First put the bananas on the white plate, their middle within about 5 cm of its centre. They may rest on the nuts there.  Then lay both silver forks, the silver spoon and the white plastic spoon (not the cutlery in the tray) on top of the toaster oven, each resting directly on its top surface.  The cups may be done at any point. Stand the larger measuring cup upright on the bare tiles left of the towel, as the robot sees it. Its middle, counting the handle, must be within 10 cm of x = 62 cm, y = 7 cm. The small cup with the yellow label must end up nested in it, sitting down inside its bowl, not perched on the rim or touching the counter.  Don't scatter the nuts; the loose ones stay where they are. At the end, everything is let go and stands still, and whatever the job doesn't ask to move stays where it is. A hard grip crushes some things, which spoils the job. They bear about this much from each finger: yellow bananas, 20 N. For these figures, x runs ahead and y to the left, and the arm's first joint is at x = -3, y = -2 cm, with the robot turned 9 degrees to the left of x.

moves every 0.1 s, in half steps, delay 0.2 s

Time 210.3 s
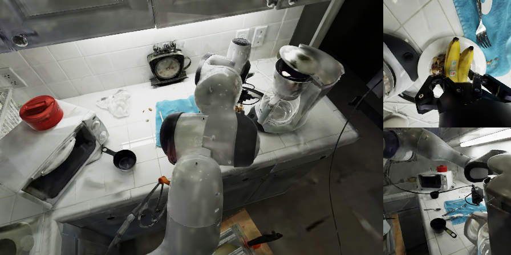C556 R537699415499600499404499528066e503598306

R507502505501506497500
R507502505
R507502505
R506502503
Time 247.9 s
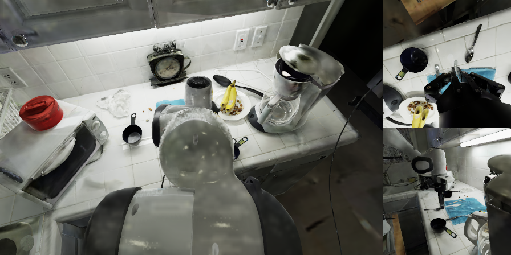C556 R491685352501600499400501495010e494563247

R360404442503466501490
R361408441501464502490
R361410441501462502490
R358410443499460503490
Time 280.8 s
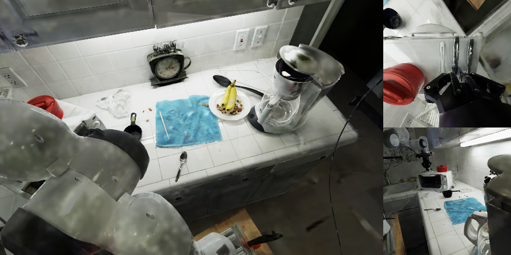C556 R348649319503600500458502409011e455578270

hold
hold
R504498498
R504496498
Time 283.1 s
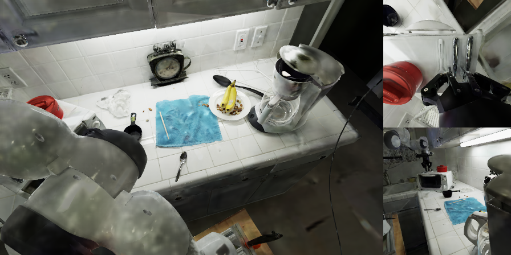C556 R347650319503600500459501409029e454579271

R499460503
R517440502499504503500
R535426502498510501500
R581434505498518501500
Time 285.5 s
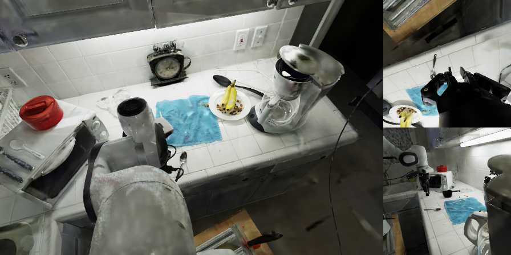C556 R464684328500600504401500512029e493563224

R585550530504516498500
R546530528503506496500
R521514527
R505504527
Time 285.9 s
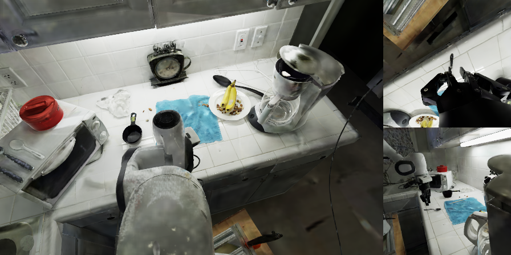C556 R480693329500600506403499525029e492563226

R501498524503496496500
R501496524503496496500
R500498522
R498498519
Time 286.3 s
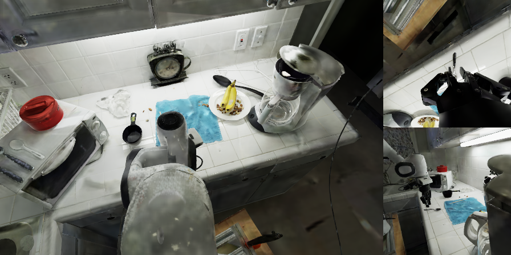C556 R480693330501600507403500525029e492563228

R498498514
R497500508
hold
hold
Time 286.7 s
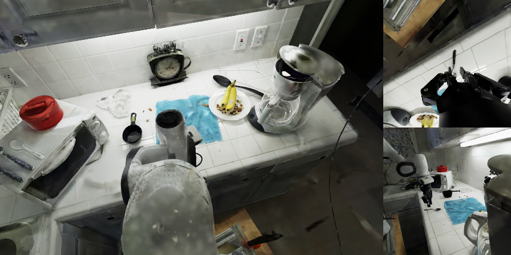C556 R480693332502600507403500524029e492562230

hold
hold
hold
hold
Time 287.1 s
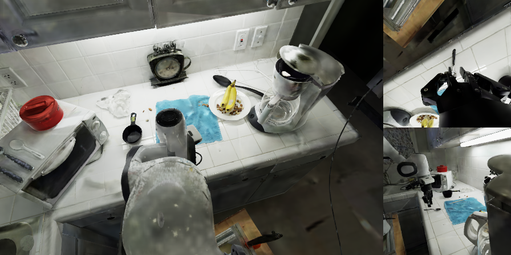C556 R480693333502600507403500524029e492562232

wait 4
R501516497
R502534499
R502548499
R502556499
R503552501
R503544501
R504530503
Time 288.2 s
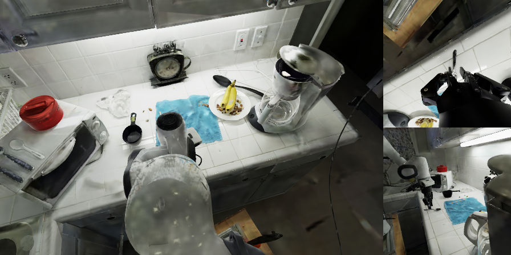C556 R480699332502600507403500524029e492562235

R504520503
R504512503
R504508503
R504508503
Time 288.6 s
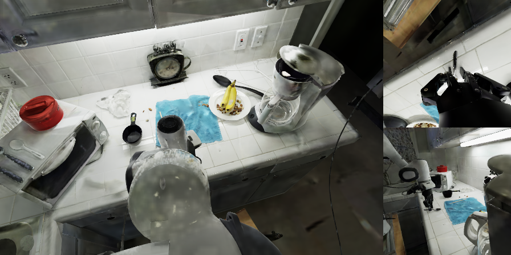C556 R480702332502600506403500524029e492562239

R505508502
R504508500
R504506498
R501504497
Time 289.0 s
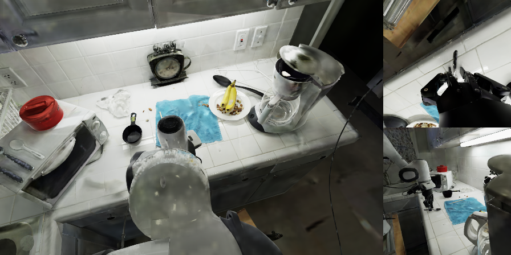C556 R480702333502600507403500524029e491562240

hold
hold
hold
hold
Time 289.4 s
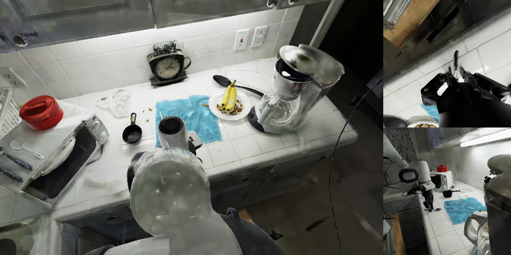C556 R481703333502600507403500524029e491562240

R500498500500500500471
R500498500500500500471
R500498500500500500473
R500498500500500500482
R499498498500500500486
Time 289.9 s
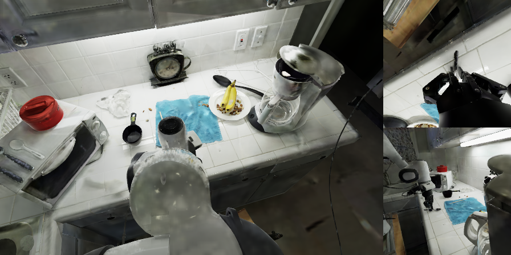C556 R480703333502600507403500524014e491562240

R499500498500500500486
R499500498500500500486
R499500498
R499498498
R499498498
R499500498
R501480497
R500460496
R499440494
R499426494
R497440495
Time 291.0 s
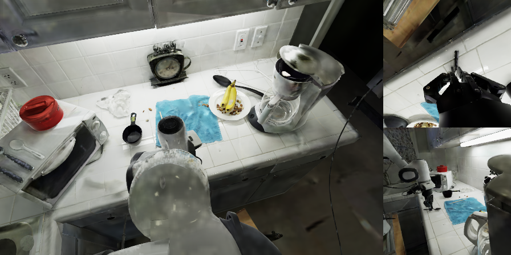C556 R481700332502600507403501524014e492562237

R495458498
R493478499
R493490499
R492496497
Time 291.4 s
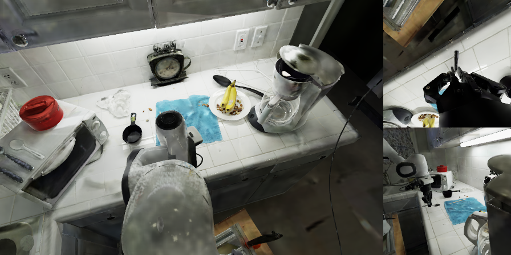C556 R481693332503600509403501524014e492562230

R490496498
R491496500
R491494505
R494494505
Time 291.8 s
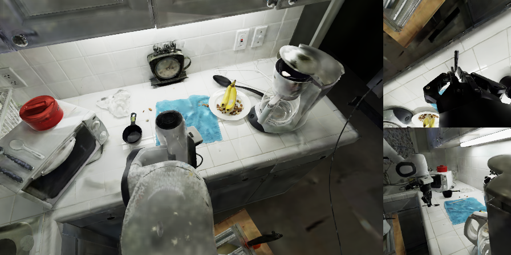C556 R481693331503600507403501524014e492562229

R497496504
hold
hold
hold
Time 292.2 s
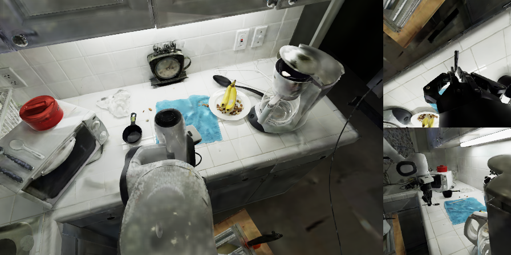C556 R480692332502600507403501524014e492562229

hold
hold
hold
hold
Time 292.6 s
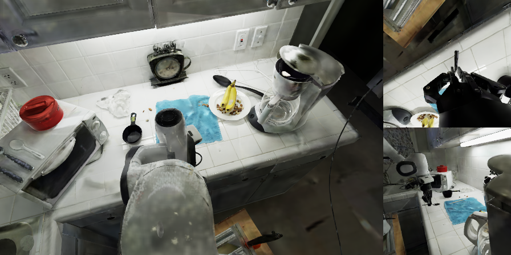C556 R480692332502600507403500524014e492562229

hold
R484486499500496500490
R467470497500494500490
R435438496500484500490
R409408493500476500490
R383386491502466499490
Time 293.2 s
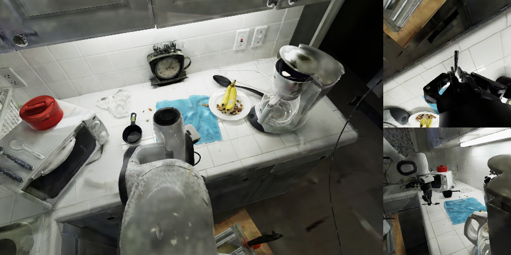C556 R477690332501600506402500521014e493563227

R369374487504458498490
R361376484504452498490
R361380484502448499490
R358390486501444497490
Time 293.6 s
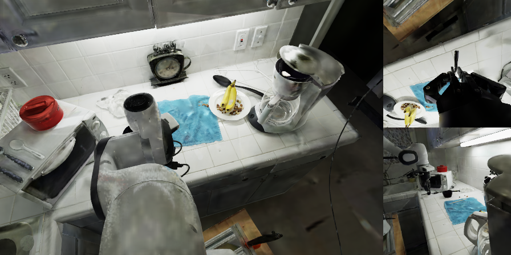C556 R454671330500600506400500497014e495564221

R355396489499442498490
R349406490499438498490
R342416494498438496490
R334428498496436497490
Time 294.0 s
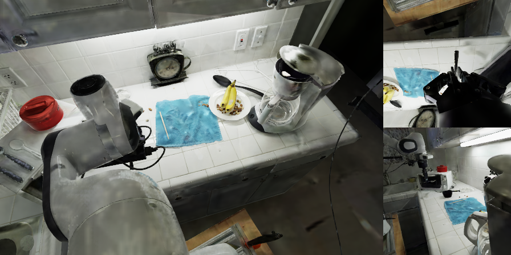C556 R435656326498600507405500470014e496564221

R329436500496436497490
R322448504496438497490
R318458506495440496490
R312472511495442496490
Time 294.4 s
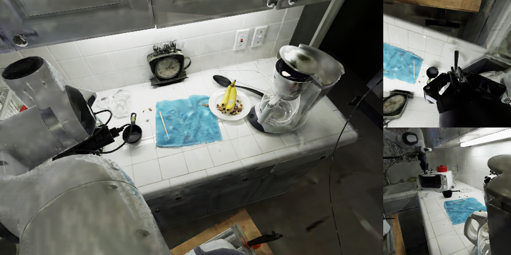C556 R407643323495600506422500437014e491563232

R311484517497444495490
R315500535499450494490
R320510548500454496490
R351524568498464496490
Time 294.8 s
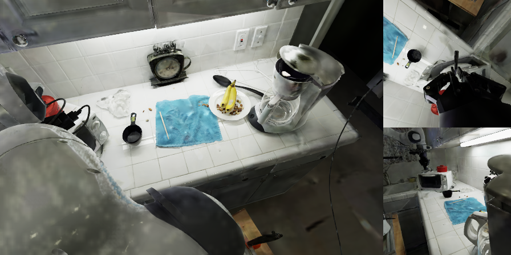C556 R384639321495600504441500419014e481564245

R381534584498472496490
R427542581499482498490
R456548568501488497490
R476542544502492499490
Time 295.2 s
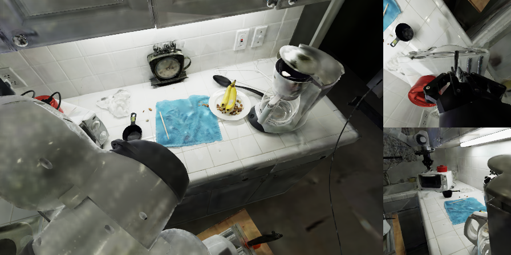C556 R366644329495600501456499410014e470568260

R485534528
R489518522505498502490
R491506518507500501490
R493500517508500503490
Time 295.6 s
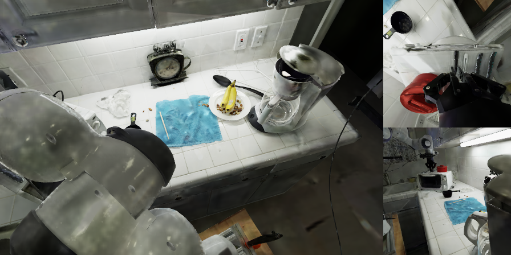C556 R364651333497600499459497409014e465572266

R493498517508500503490
R492498515508500503490
R492500515507500501490
R495500512
R495502507
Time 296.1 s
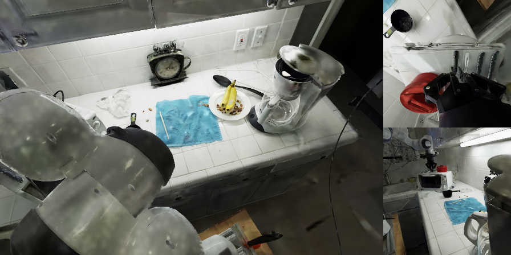C556 R364651334496600501459499409014e465572267

R495502503
R496502502
hold
hold
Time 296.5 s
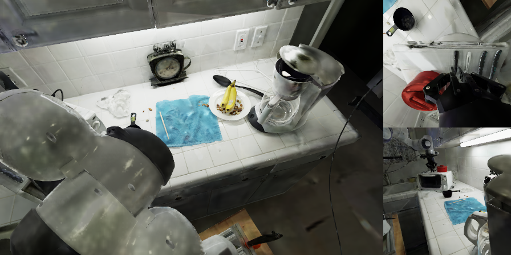C556 R363651335496600502460501409014e465572267

hold
R500500500500502500515
R500498500500500500515
R500498500500500500515
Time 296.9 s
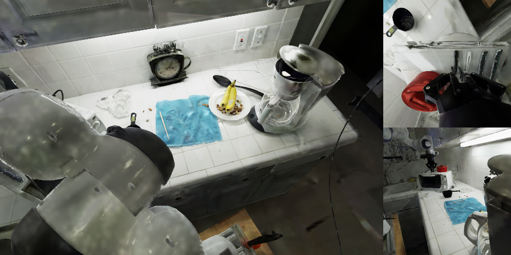C556 R363651335496600502459500409014e465572267

R500500500500500500508
hold
hold
hold
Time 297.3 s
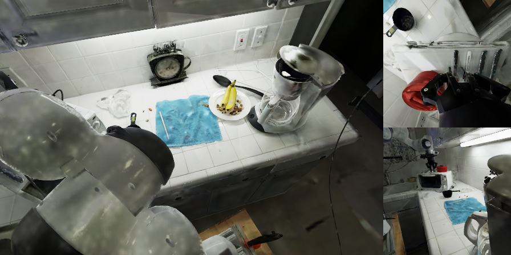C556 R363651335496600502458500409029e465572267

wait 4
R500486500
R500470500
R502454495
R505442488
R513428473
R518420461
R521424458
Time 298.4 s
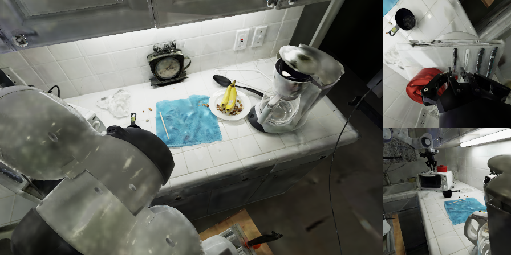C556 R362645335495600503459501409029e465572266

R520432456
R516456465
R511476474
R510490479
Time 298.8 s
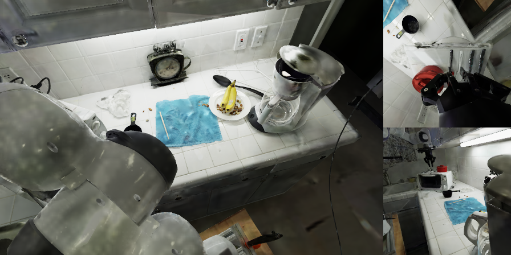C556 R364635332496600505459503409029e467570264

R507496483494500501500
R507496483494500501500
R507496483494500501500
R509496486
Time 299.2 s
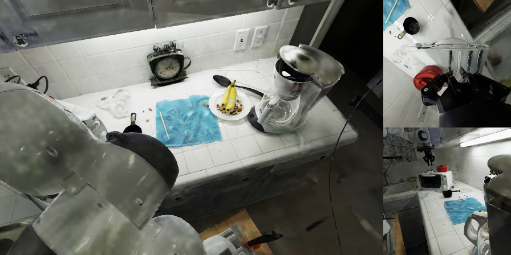C556 R364634330496600504459501409029e467570263

R509496491
R507496496
R506498499
R504502498
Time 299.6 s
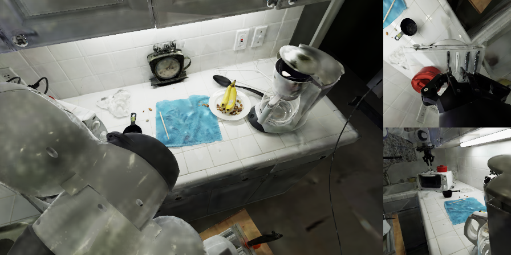C556 R364633329495600502458500409029e468570262

R504504498
R502504499
R502504499
hold
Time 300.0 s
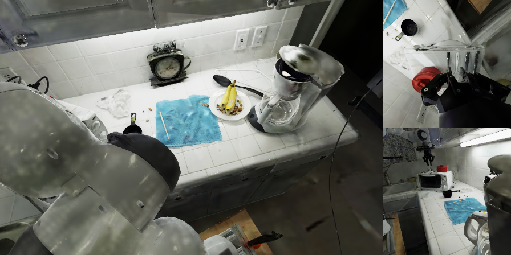C556 R365633329496600502458500409029e468569262

hold
hold
hold
R496500502
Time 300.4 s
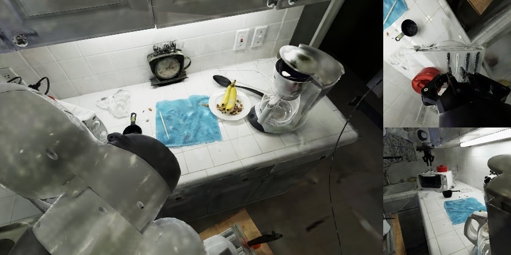C556 R365633329496600502459500409029e468569262

R496500502
R496500502
R496500502
hold
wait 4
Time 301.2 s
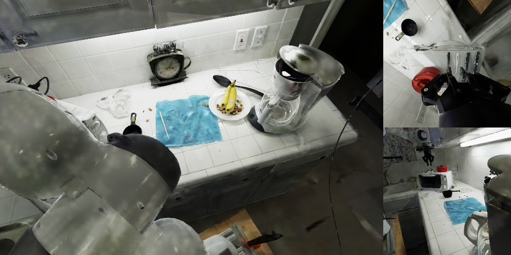C556 R365633329496600502459500409029e468569262

hold
hold
hold
hold
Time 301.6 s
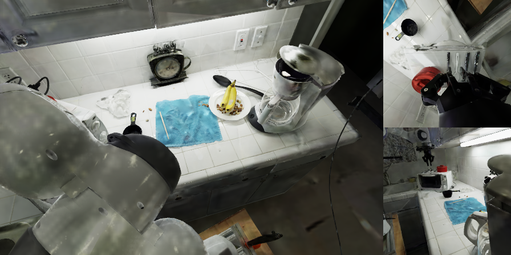C556 R365633329496600502459500409029e468569262

done
